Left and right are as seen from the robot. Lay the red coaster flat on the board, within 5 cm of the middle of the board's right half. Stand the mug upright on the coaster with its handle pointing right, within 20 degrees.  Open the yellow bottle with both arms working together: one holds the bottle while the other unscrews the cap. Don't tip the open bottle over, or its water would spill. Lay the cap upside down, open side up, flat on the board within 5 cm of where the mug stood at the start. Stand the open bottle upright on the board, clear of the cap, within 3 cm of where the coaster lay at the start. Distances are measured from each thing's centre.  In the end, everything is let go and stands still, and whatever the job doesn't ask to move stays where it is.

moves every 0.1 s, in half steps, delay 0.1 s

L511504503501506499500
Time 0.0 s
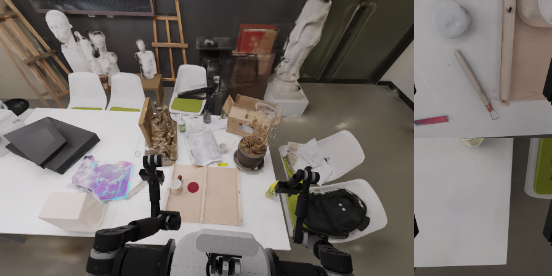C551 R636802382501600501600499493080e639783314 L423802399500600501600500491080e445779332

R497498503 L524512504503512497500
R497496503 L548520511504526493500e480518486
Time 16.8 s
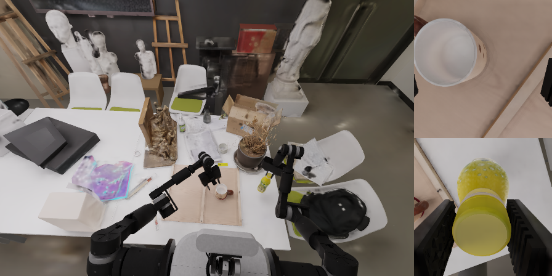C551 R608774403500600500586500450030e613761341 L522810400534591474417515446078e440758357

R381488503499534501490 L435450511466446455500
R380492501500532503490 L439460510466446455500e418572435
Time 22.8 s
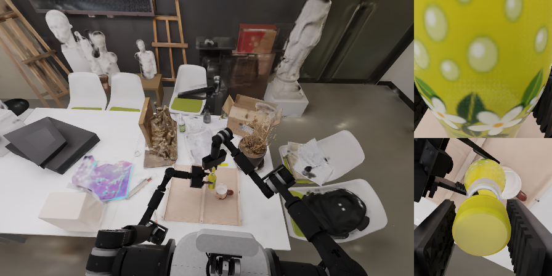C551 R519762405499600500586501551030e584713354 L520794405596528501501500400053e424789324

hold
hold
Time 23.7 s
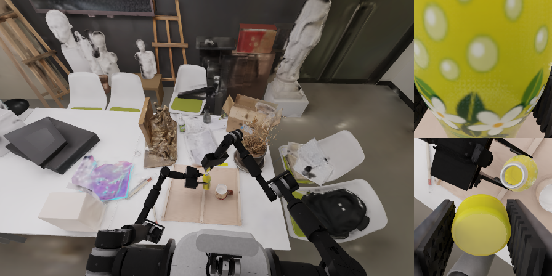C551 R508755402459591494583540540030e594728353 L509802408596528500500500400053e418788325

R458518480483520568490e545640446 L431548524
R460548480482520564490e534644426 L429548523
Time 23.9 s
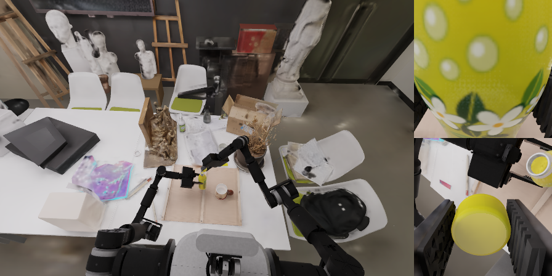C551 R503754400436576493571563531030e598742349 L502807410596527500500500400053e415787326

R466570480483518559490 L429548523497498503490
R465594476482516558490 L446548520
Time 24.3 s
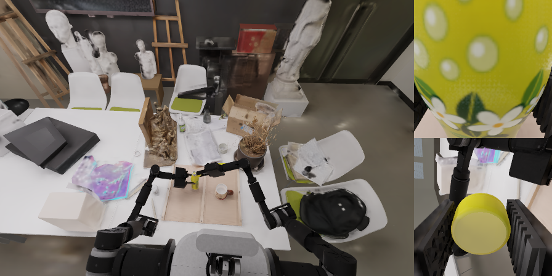C551 R495768398408539498538591516030e599770329 L489818415596529501501500400053e409785329

R462618476482514552490 L493528501
R466600480483512545490 L499522501
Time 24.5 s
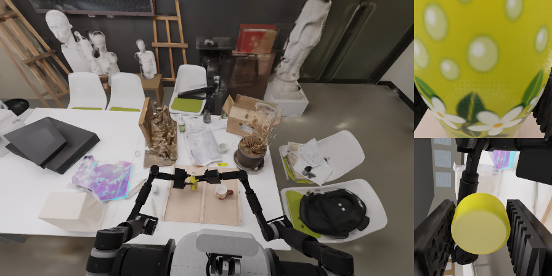C551 R492780396402520502520597510030e596779317 L488821415596529501501499400053e409784330

R472584480484510538490 L500518500
R480552489489508525490e480504483 L500508500500500500527
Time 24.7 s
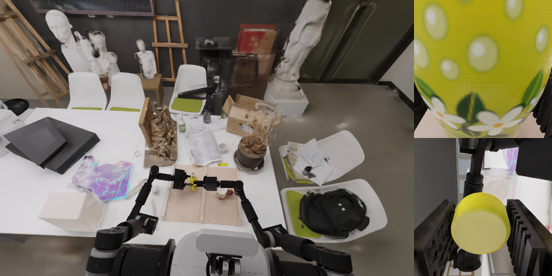C551 R488791394400504505504600504030e590782310 L487823415596529501501499400053e409784331

R487532493492504514490e497500497 L500504500500502500527
R496518493 L500502500500502500518
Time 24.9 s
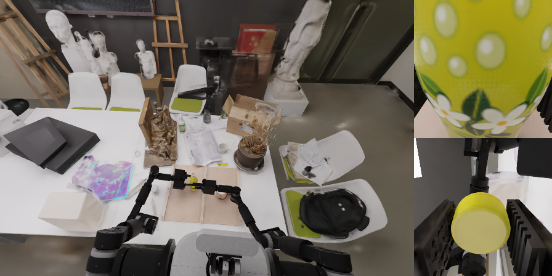C551 R486795393400496508496600500030e588782308 L487823415596528501501500400070e409783331

R499504499 Le508502497
Le508504494
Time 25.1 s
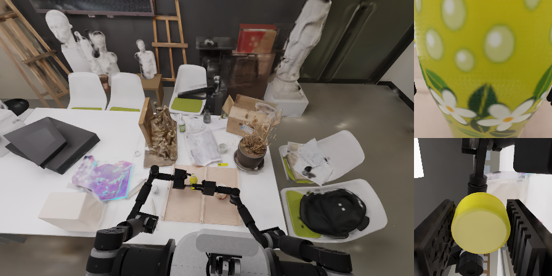C551 R486797393400495508495600500030e588782309 L487824415596528501501500400080e410783332

hold
hold
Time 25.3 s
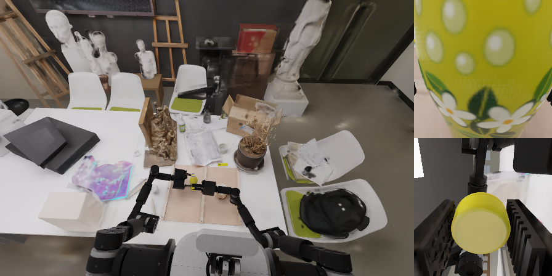C551 R486797393400495508495600500030e588782309 L487823415596528500501500400080e410783332

hold
L489498500
L477494500
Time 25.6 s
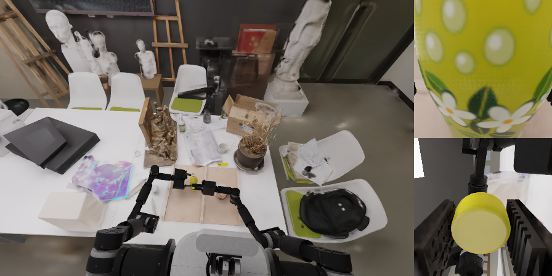C551 R486797393400495508495600500030e588782309 L487823415596528500500500400080e410783332

L452486497
L431480496
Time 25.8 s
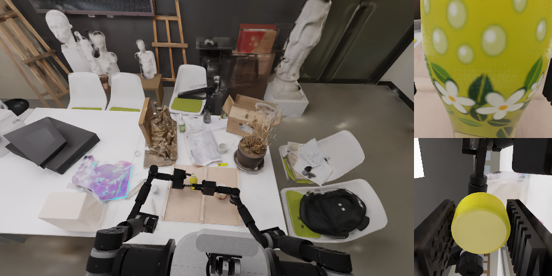C551 R486797393400495508495600500030e588782309 L484822415596528500500500400080e409783332

L438462480500500494500
L453444459500504489500
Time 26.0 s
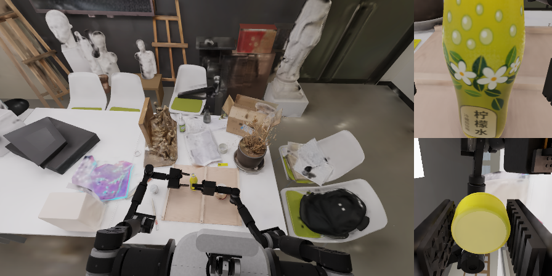C551 R486797393400495508495600500030e588782309 L477819414596527500500500400080e405783330

L476428436501506484475
L494416424500508480475e507532436
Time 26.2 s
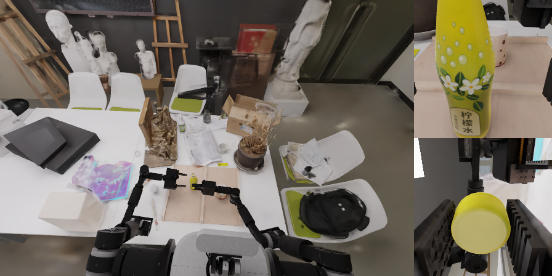C551 R486797393400495508495600500030e588782309 L474811409598522498498500400072e402785325

L500426429500508483491e517528446
L501436445500504486500
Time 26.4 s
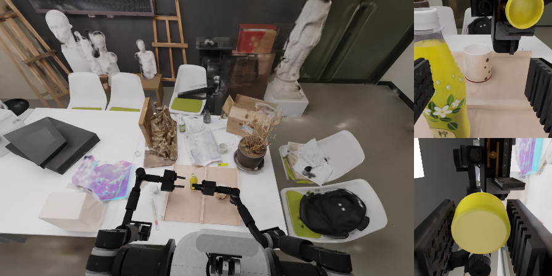C551 R486797393400495508495600500030e588782309 L473802401599515494494500400056e402788319

L500458460499504490500
L500478477500502494500
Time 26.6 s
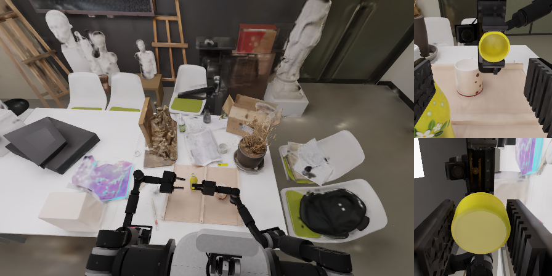C551 R486797393400495508495600500030e588782309 L473796396599510493493500400055e403790315

L500490492
hold
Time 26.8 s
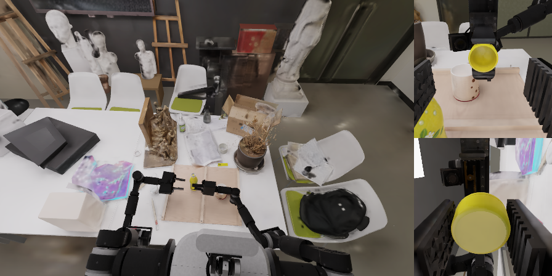C551 R486797393400495508494600500030e588782309 L473794394599508492492501400055e403791314

hold
hold
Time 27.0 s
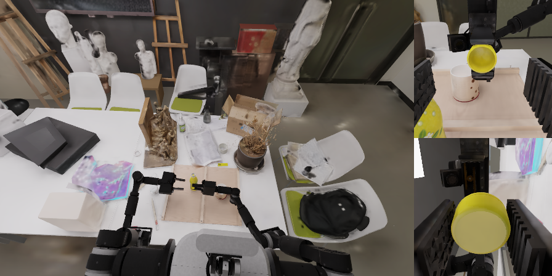C551 R486797393400495508494600500030e588782309 L473794393599508492492501400055e403791314

L511504497
L523506497
L542512494
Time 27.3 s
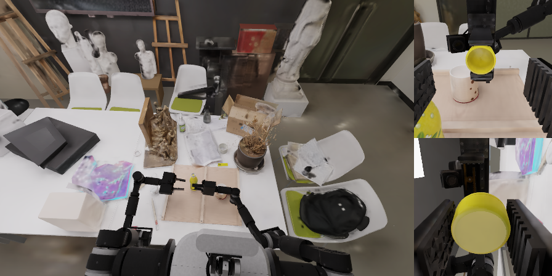C551 R486797393400495508494600500030e588782309 L475794393599508492492500400055e405792313

L558516493
L552510493
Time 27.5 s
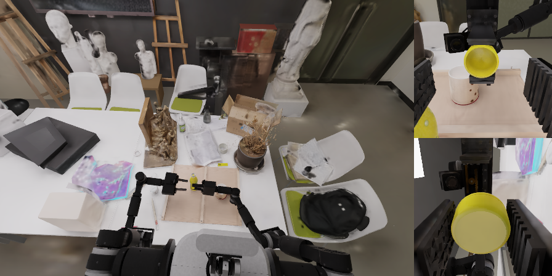C551 R486797393400495508494600500030e588782309 L479796393599508493493500400055e407792313

L540504494
L530504496
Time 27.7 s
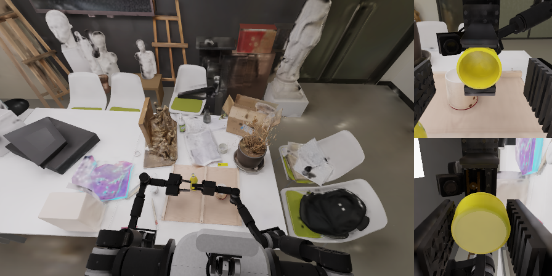C551 R486797393400495508494600500030e588782309 L484797392599508492492500400055e410793312

L525502497
L516500499501502499465e518500501
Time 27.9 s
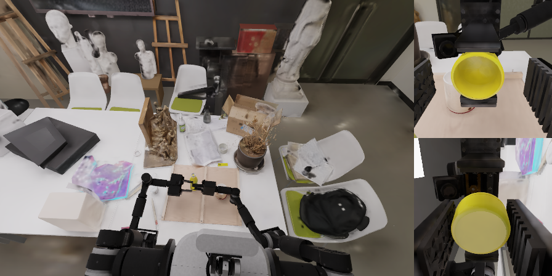C551 R486797393400495508494600500030e588782309 L487797392599508492492500400055e412793312

L504500499501502499465e513500501
L501498501499500499482
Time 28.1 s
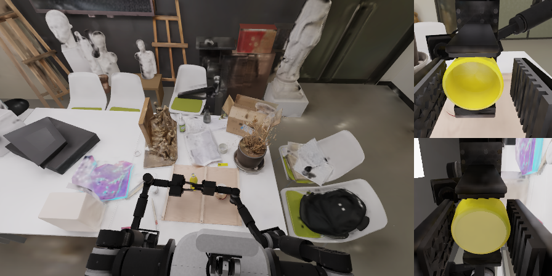C551 R486797392400494508494600500030e588782309 L489797391599508492492500400034e413793312

L500498500500500500491
L500500500500500500491
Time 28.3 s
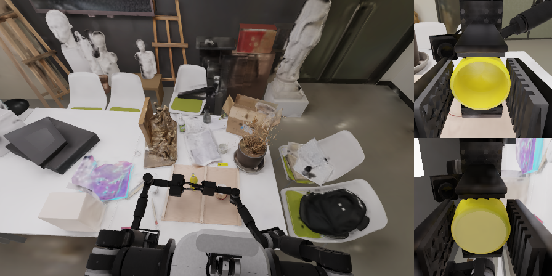C551 R486797392400494507494600500030e588782308 L489797392599508492492500400030e413793312

L500500500500500500491
R500500500500500500516
R500500500500500500516
R499500501500500500511
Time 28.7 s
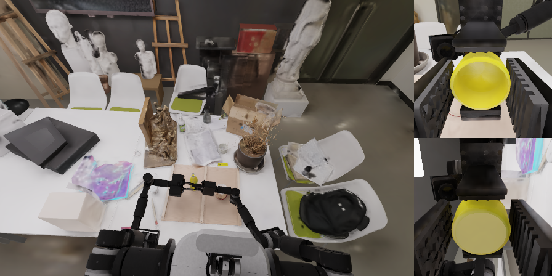C551 R486797392400494508494600500040e588782308 L489797392599508492492500400030e413793312

hold
hold
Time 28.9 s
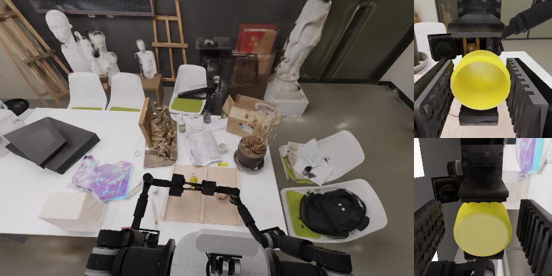C551 R486797393400494508494600500046e588782309 L489797392599508492492500400030e413793312

hold
R510500499 L490500501
R520502497 L480500503
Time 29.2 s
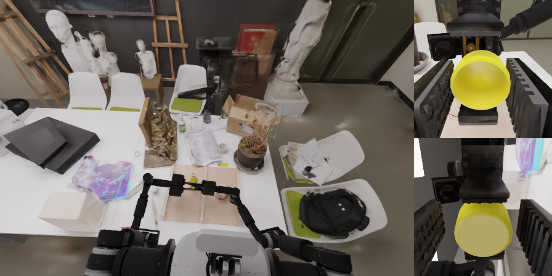C551 R486796393400494508494600501046e588782308 L488797391599507491491500400030e413793312

R542502497500500500534 L466506508500500511490
R562500494500500500534 L453516513501498521490
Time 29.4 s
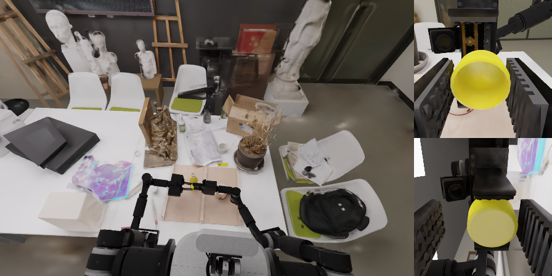C551 R488796392400494508494600501054e589783308 L486798392599509492492500400030e412793312

R583492496500502500517e566530479 L453534524506500545490
R596482494e576530477 L453552533506500568490
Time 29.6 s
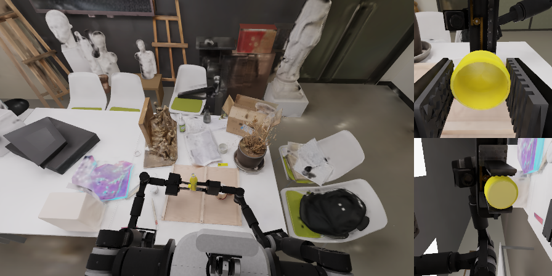C551 R498793392401492508492600500080e596786305 L480802394596526492492499400030e406791315

R588486491 L453552535507502572490
R575490493 L453556538509502574490e480472557
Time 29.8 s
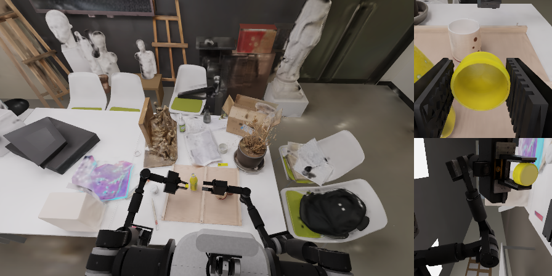C551 R505792392401493508493600500080e601788304 L476807397588546493493499400030e403789319

R551494497 L451556541509502574490e496470561
R531496500 L455554540509502574490
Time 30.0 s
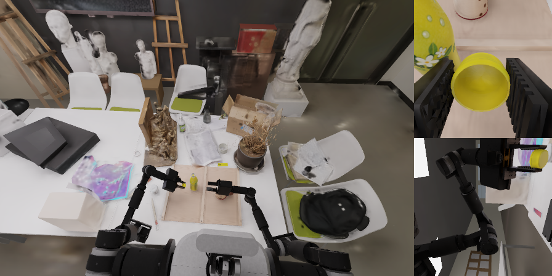C551 R512791391401493508493600501080e606790302 L470814401571570494493499400030e401786325

R514498500 L451558544507502575490
R504502501 L449562545506504574490
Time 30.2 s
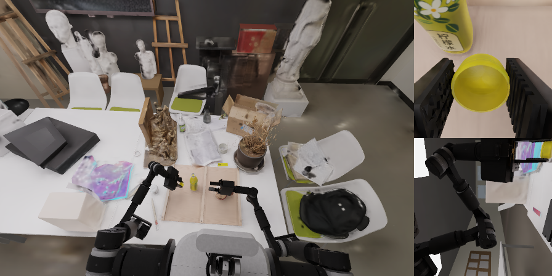C551 R515790391401493508493600501080e608790302 L465821406549587496493500400030e401782331

L453568541507502566490
L459570538506502559490
